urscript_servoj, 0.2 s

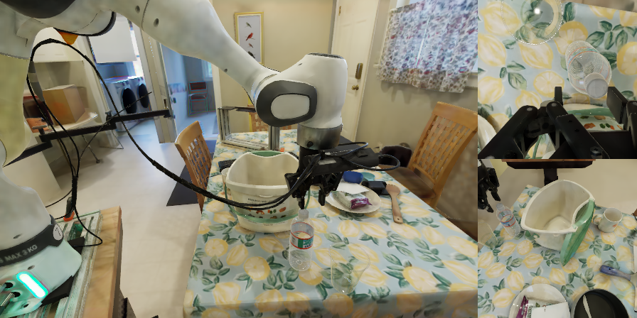R joints -6 31 -10 -101 9 133 -95, 645 -170 224, 3 2 -100, -97 24 -3, 47. Camera 313 -523 577, 33 84 -43, 92 -40 -6
servoj([-0.1036, 0.5395, -0.1811, -1.7623, 0.1625, 2.3218, -1.6601])
rq_move(111)

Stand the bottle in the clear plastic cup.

servoj([-0.0715, 0.4946, -0.2056, -1.8074, 0.1242, 2.2936, -1.5987])
rq_move(109)
